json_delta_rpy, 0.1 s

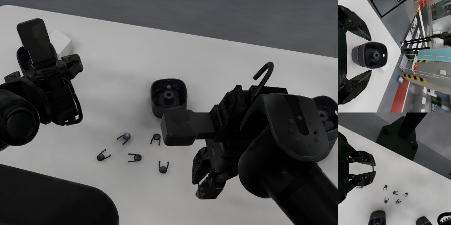R 403 -103 105, -12 28 -95, 92 39 0, 20. L 611 290 98, 65 50 -57, 61 -79 0, 94. Camera -13 -144 951, 55 13 -83, 23 -97 0

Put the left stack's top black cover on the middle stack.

{"right": {"grip": 0.00}, "left": {"position": {"x": 0.3, "y": 0.1, "z": -0.2}, "rotation": {"roll": 0.1, "pitch": -0.1, "yaw": -0.2}, "grip": 0.57}}
